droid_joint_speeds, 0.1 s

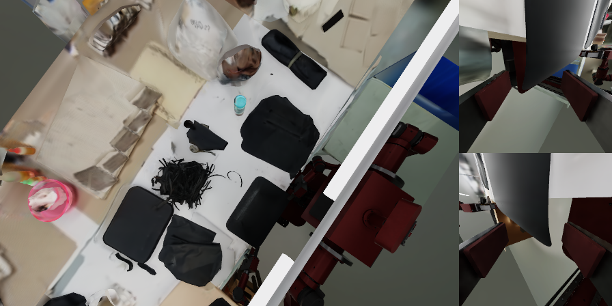R joints 72 -97 -113 -98 42 70 7, 73 79 13, -2 82 -57, 0 -57 -82, 64. L joints -28 -47 61 -111 -105 77 23, 64 517 13, 1 -78 -63, 2 -63 78, 62. Camera 551 125 1290, 2 -4 -100, -82 -57 0

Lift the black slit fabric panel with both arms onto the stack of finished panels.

[0.04, -0.07, -0.06, 0.25, -0.02, -0.19, -0.09, 0.31, -0.14, -0.12, 0.22, -0.04, 0.21, -0.07, -0.06, 0.33]
